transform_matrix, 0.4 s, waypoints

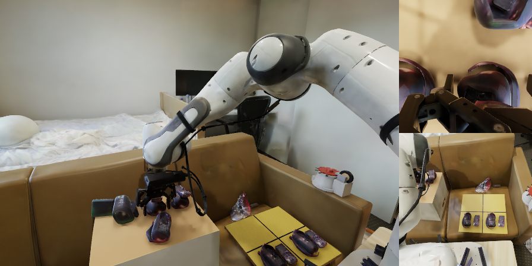R 620 264 279, -11 8 -99, 5 100 7, 85. Camera 1 467 776, 81 -52 -28, -54 -84 0
matrix: -0.993 0.045 -0.106 0.620 0.037 0.996 0.079 0.264 0.110 0.074 -0.991 0.279; gripper: 0.085

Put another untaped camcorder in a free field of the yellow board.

matrix: -0.993 0.045 -0.106 0.620 0.037 0.996 0.079 0.264 0.110 0.075 -0.991 0.280; gripper: 0.041
